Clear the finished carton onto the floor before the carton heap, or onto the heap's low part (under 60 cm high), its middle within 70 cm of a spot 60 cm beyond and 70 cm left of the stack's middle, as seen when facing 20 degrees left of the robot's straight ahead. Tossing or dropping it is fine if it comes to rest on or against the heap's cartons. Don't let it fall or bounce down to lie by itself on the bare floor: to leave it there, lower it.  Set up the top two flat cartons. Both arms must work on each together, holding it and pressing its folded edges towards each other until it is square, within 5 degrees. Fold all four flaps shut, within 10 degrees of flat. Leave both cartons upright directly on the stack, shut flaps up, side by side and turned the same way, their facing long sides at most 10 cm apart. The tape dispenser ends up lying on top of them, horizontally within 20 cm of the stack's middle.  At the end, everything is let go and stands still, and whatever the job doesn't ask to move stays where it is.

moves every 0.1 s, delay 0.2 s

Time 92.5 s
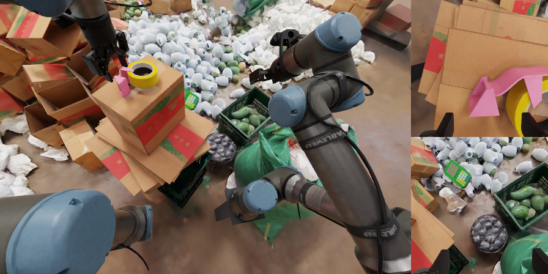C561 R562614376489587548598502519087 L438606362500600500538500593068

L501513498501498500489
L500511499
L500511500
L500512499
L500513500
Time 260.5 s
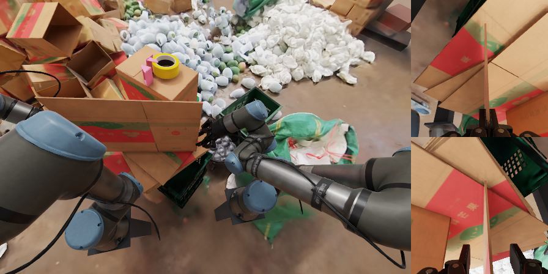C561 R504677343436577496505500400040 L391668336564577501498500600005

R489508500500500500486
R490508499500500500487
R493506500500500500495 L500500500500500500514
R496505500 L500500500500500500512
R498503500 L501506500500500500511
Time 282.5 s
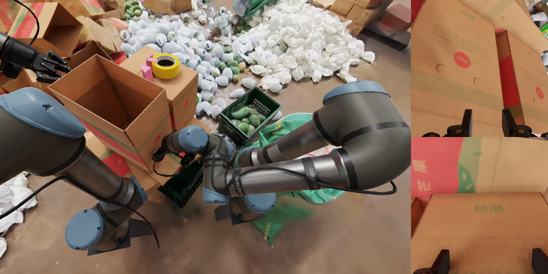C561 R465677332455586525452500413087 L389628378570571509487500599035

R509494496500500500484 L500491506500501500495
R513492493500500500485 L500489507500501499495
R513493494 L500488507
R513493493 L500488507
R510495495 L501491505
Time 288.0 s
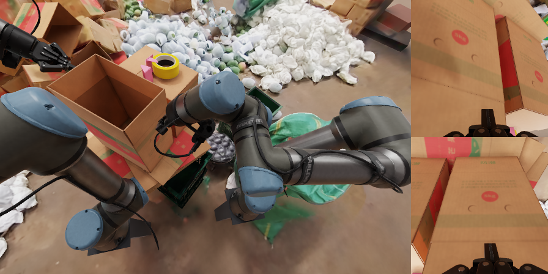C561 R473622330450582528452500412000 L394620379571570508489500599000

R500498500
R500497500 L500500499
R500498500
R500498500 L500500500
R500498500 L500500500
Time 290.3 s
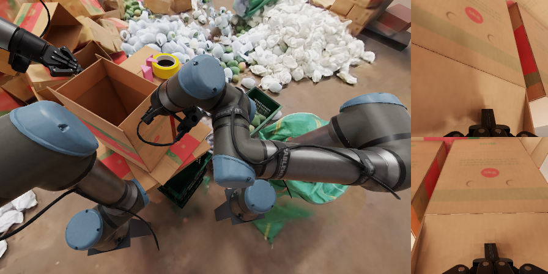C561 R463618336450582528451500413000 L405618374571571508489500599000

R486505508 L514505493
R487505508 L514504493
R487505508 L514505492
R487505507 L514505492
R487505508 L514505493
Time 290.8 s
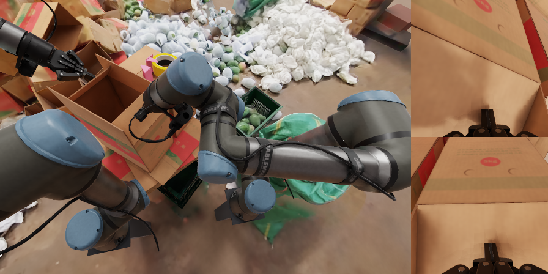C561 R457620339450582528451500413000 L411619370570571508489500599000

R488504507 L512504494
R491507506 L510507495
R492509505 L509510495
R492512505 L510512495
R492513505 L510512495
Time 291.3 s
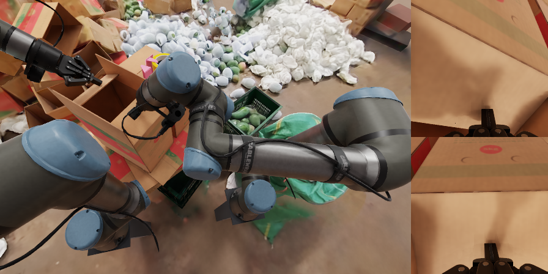C561 R452623342450582528451500413000 L417622367570571508489500599000

R492513505 L509513495
R492513505 L509513495
R494510504 L507510496
R497506503 L504505498
R500502501
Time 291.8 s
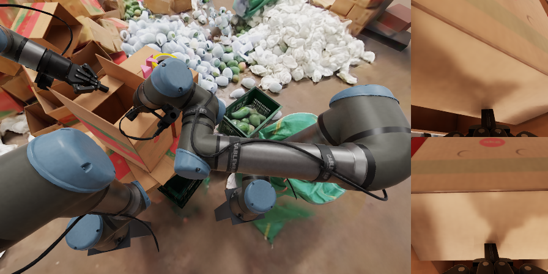C561 R448628344450582528451500413000 L421628365570571508489500599000

R506499499500498500500 L495498501500500501500
R512497497501497501500 L490497503
R516496496501496501500 L485496505499501502500
R516496496501497502500 L484496505
R515495495500496501500 L484496504500500502500
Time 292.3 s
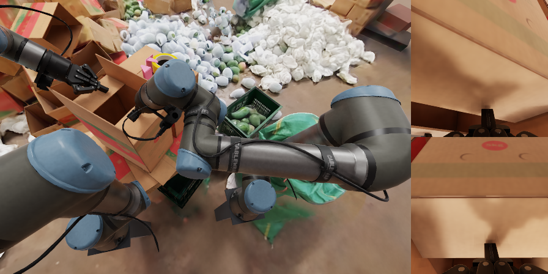C561 R450628344449581527453500412000 L419628366570571508490500599000

R514496496500497501500 L487497503
R513496496500496501500 L487497504
R514497496501497502500 L486496505499500502500
R515495496501496502500 L484496505
R516495496501496502500 L484496504
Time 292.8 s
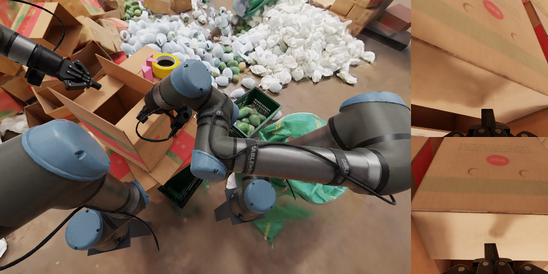C561 R455627342446581525458500409000 L413626367568573508490499599000

R515496495501496501500 L484496504500500501500
R514497496500497501500 L486497504
R513497496500497501500 L487497504500500502500
R514496496500496502500 L486497504
R516496496501496502500 L484496504499500502500
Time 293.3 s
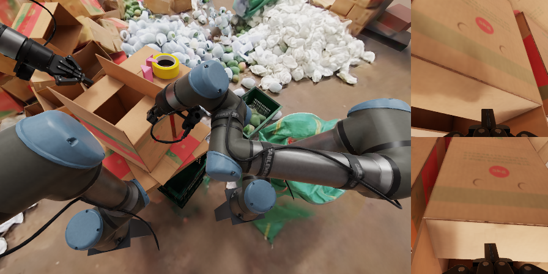C561 R462624340442579522464500407000 L406624370566574507490500599000

R516496496501496502500 L484496504
R516496495501496501500 L484496504499500502500
R514497496501497501500 L487497504
R511497501500495500500 L489498497
R508498506500493499500 L490499491500499501500
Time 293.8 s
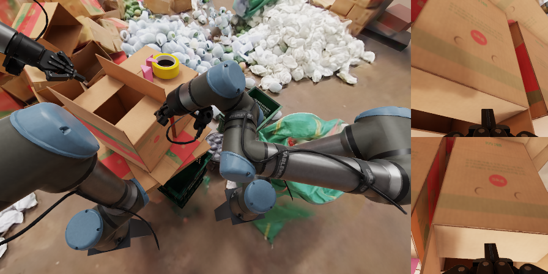C561 R469622337439577520470500405000 L399622372564576507489500599000

R507498510500492499500 L490498487500498502500
R507499509500492499500 L491498487500497502500
R505499507500494499500 L493499490
R505498506500494499500 L493499490500498501500
R506498507500493499500 L492499489500498501500
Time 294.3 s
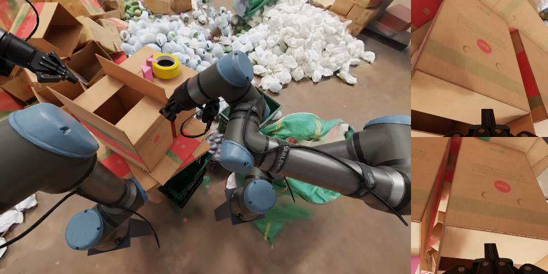C561 R473622340438578513480500402000 L395621368563578508487500599000

R508498510500492499500 L491498486499497501500
R508498510500491499500 L490498486
R505499507500494499500 L494498490499498501500
R505499506500494499500 L493499490
R506499507500494499500 L493499489500498502500
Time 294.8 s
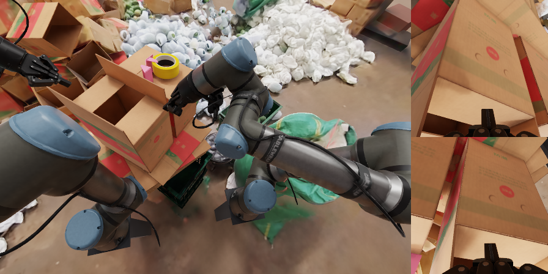C561 R475621344438579506492501400000 L391621363561578510484500599000

R508498509500492499500 L490499486500498501500
R508498509500492499500 L491498486500497502500
R505498507500494499500 L493499490
R505499507500494499500 L494498490500498501500
R506498507500493499500 L492499489500498501500
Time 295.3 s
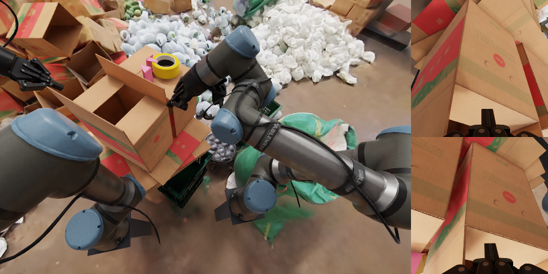C561 R478620347440580499503501400000 L387620357559580512480500598000

R508498509500491499500 L491498486499497501500
R508498509500491499500 L491499486
R505499507500494499500 L494499490499498501500
R505499507500494499500 L493499490
R506498507500494499500 L492498489500498501500
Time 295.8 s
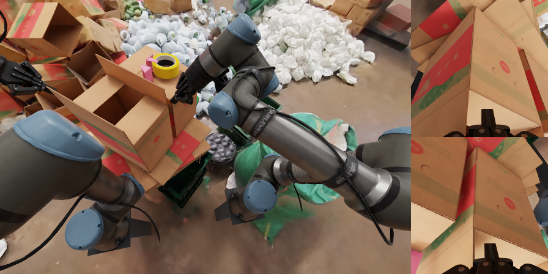C561 R481619350441581492514500401000 L384619353558581513477500597000

R508498510500492499500 L490498486500497501500
R508498509500492499500 L491498486500497501500
R505499507500494499500 L494499490
R498500507500494499500 L501501491500496501500
R492501508500494500500 L508502491500494500500
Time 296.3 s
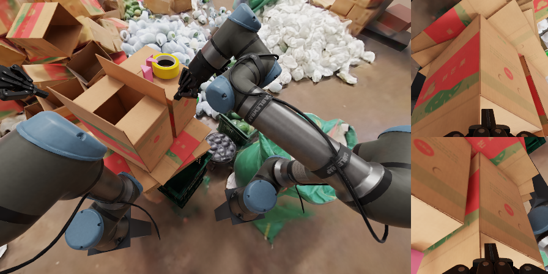C561 R484619354444582485526500403000 L380619347556582516473500596000

R488502511500492500500 L512502490500492500500
R489502510500492500500 L512502491500493500500
R488502510500492500500 L512502491500492500500
R489502510500493500500 L512502490500492500500
R488503511500493500500 L512502490500492500500
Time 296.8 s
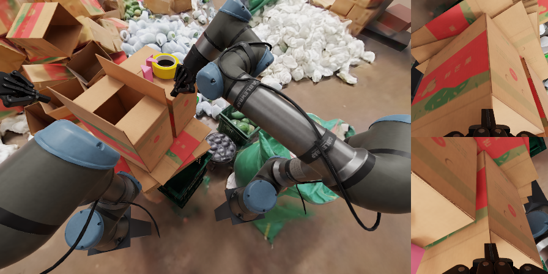C561 R480619357447582480535500406000 L383619343554582520465500594000

R489503511500493500500 L512502490500492500500
R489502510500492500500 L512502490500492500500
R489502510500492500500 L512502490500492500500
R488502510500492500500 L512503490500492500500
R489503510500493500500 L511503491500492500500
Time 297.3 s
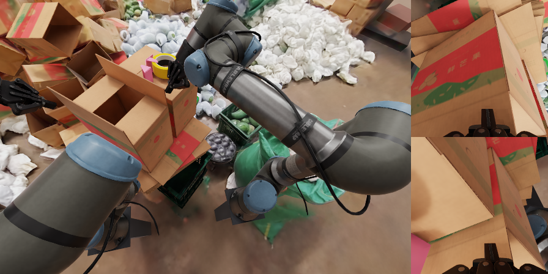C561 R475620362449582473546500411000 L389620339551582527454500589000

R490500502500495500500 L510500499500495500500
R492498493 L508497508
R492495486 L508495514
R493495486 L507495514
R493495486 L508495514
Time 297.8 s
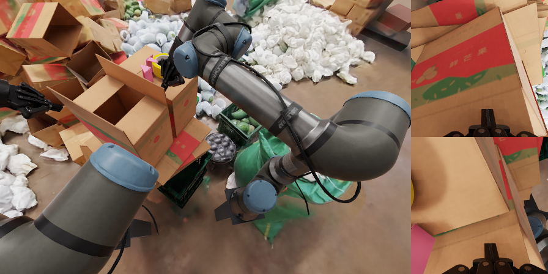C561 R470621363452582469554499416000 L394620338548582531446500584000

R493495486 L507496514
R493495486 L507496514
R493496487 L506496512
R493500487 L507499512
R493503487 L507502513
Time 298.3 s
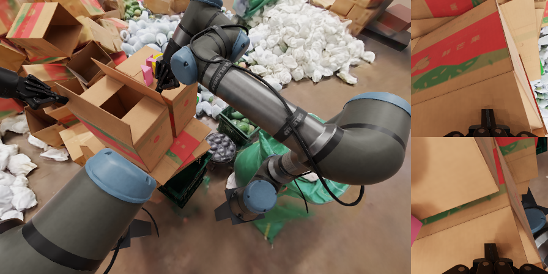C561 R466618357452582469554500416000 L398618344548582531446500584000

R493505486 L508505514
R493504486 L508506514
R493504486 L508506513
R493505486 L507506514
R493505486 L507506514
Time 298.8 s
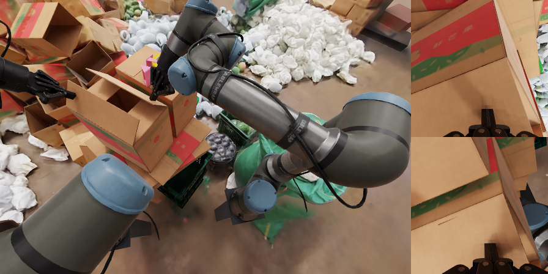C561 R463620351452582469554500416000 L401620350548582532446500584000

R494505488 L507505512
R495507490 L506508510
R496510491 L505511509
R495512490 L505513510
R495512490 L506513509
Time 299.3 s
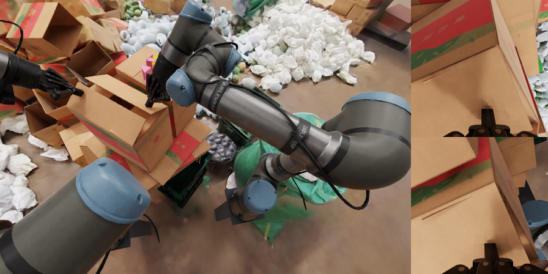C561 R460623345452582469554500416000 L404622355548582532446500584000

R495512490 L506513509
R496512491 L505513509
R498508494 L503508506
R499503497 L501504503
hold
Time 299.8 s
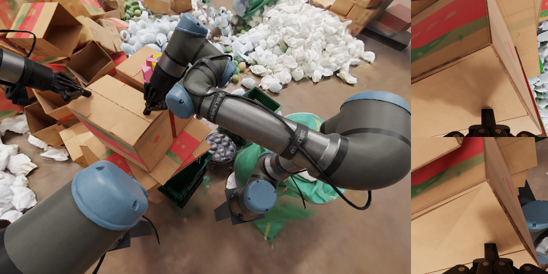C561 R457628341452582469554500416000 L406628360548582532446500584000

R500494500500500501516 L501495500500500498517
R500488500500500501516 L501489500501500497517
R501483500500500501516 L500483501502500496515
R501482500 L500483501503500496500
R501482500 L500483501503500496500
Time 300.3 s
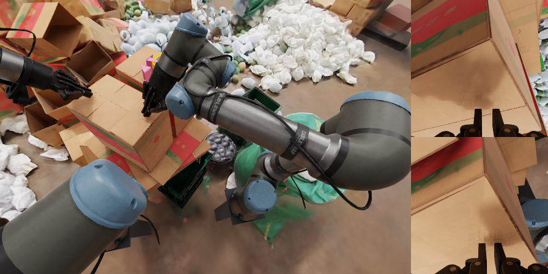C561 R457627341452582469554500416014 L407626360550580532446500584016

R500488500 L500490500502500497500
R501488500500500500517 L500489500502500498516
R501487500500500500517 L500488500502500497516
R500483500500500500516 L500483501502500496514
R500483500 L500483501502500496500
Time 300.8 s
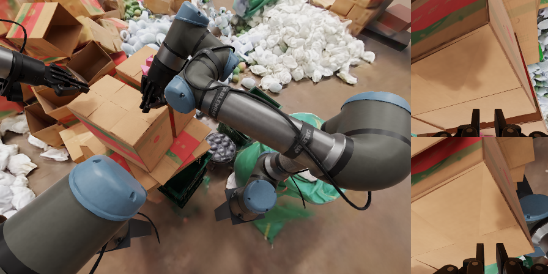C561 R457620341452582469554500416023 L407620360554577535446500584025

R500483500 L500483501502500496500
R500490500 L500489500502500497500
R500490500500500500517 L500490500502500497517
R500488500500500500517 L500488500502500497517
R500483500500500500516 L500483500502500496515
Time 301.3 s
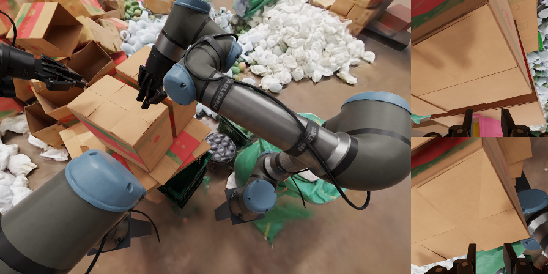C561 R457614341452582469554500416033 L407613360558572537446500584033

R500484500 L500483501502500496500
R500484500 L500484501503500496500
R500490500 L500490501502500498500
R500496500 L499495500
hold
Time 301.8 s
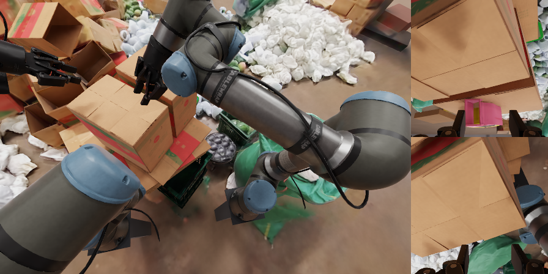C561 R457607341452582469554500416049 L407607360562568540446500584050

hold
hold
hold
hold
hold
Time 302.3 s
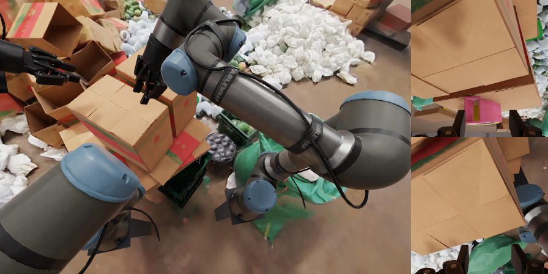C561 R457606341452582469554500416049 L407606360562567540446500584050

hold
hold
hold
hold
hold
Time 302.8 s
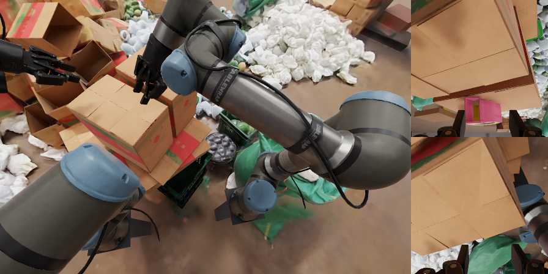C561 R457606341452582469554500416049 L407606360562567540446500584050

hold
hold
hold
hold
hold
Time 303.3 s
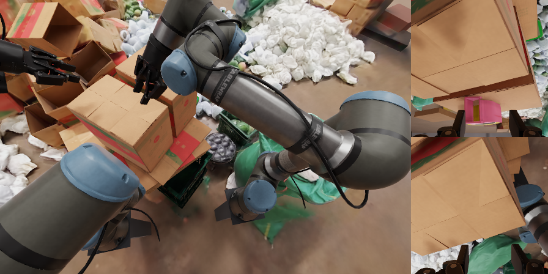C561 R457606341452582469554500416049 L407606360562567540446500584050

done
